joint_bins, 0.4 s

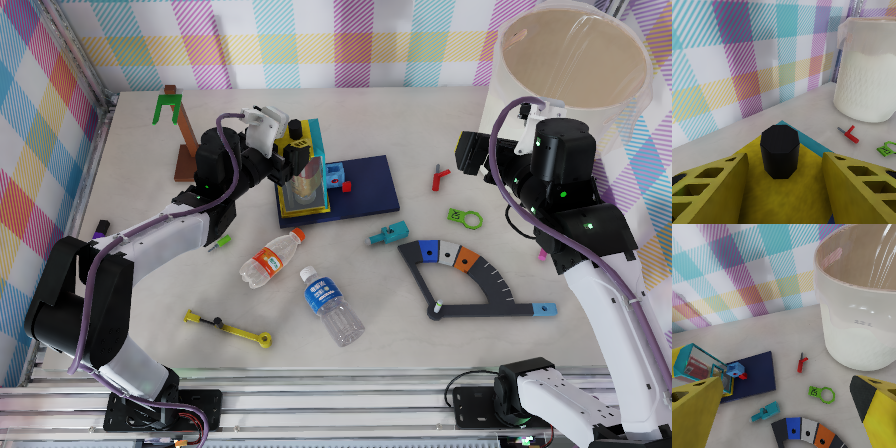R joints 12 57 67 -36 4 18, 325 -252 335, 89 11 -44, 0 -97 -25, 93. L joints -23 91 53 27 14 3, 434 75 232, 77 -60 -20, -61 -79 1, 53. Camera -166 -6 948, 50 1 -87, -1 -100 -1

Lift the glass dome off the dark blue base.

128 128 128 128 128 128 255 127 133 132 129 127 128 146
